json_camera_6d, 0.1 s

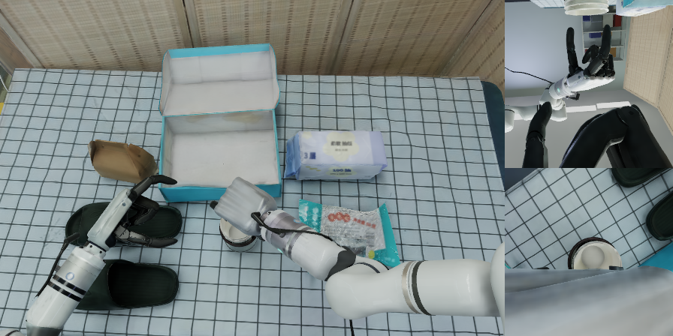R -21 108 735, -13 55 82, -82 -52 22, 98, tips -26 71 137, -35 155 140, -31 78 85, -43 79 67, -60 77 59. L -146 81 657, 100 -8 -4, -6 -94 34, 96, tips 15 72 140, 25 154 146, 30 81 88, 41 81 70, 55 84 57. Camera 870, -1 -38 -92
{"right": {"position": [-0.021, 0.108, 0.735], "rotation": [-0.552, 0.648, -0.525, -0.824, -0.522, 0.221], "gripper": 0.098, "thumb": [-0.026, 0.071, 0.137], "index": [-0.035, 0.155, 0.140], "middle": [-0.031, 0.078, 0.085], "ring": [-0.043, 0.079, 0.067], "little": [-0.060, 0.077, 0.059]}, "left": {"position": [-0.146, 0.081, 0.657], "rotation": [0.060, 0.334, 0.941, -0.062, -0.939, 0.337], "gripper": 0.096, "thumb": [0.015, 0.072, 0.140], "index": [0.025, 0.154, 0.146], "middle": [0.030, 0.081, 0.088], "ring": [0.041, 0.081, 0.070], "little": [0.055, 0.084, 0.057]}}

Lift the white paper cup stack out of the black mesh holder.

{"right": {"position": [-0.022, 0.108, 0.737], "rotation": [-0.553, 0.647, -0.525, -0.823, -0.523, 0.223], "gripper": 0.098, "thumb": [-0.026, 0.071, 0.137], "index": [-0.035, 0.155, 0.140], "middle": [-0.031, 0.078, 0.085], "ring": [-0.043, 0.079, 0.067], "little": [-0.060, 0.077, 0.059]}, "left": {"position": [-0.146, 0.081, 0.657], "rotation": [0.060, 0.334, 0.941, -0.059, -0.940, 0.337], "gripper": 0.096, "thumb": [0.015, 0.072, 0.140], "index": [0.025, 0.154, 0.146], "middle": [0.030, 0.081, 0.088], "ring": [0.041, 0.081, 0.070], "little": [0.055, 0.084, 0.057]}}
